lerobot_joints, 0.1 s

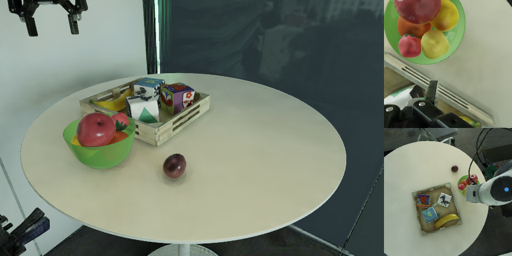R joints 7 -10 12 -126 -5 109 -10, 445 131 266, -9 -15 -98, -53 84 -8, 88. Camera 147 -429 368, 72 49 -49, 57 -82 3
{"j1.pos": 7.3, "j2.pos": -9.7, "j3.pos": 11.8, "j4.pos": -126.4, "j5.pos": -5.1, "j6.pos": 108.8, "j7.pos": -9.6, "grip.pos": 100}

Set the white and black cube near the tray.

{"j1.pos": 5.3, "j2.pos": -0.1, "j3.pos": 8.9, "j4.pos": -121.9, "j5.pos": -6.6, "j6.pos": 117.8, "j7.pos": -23.0, "grip.pos": 100}
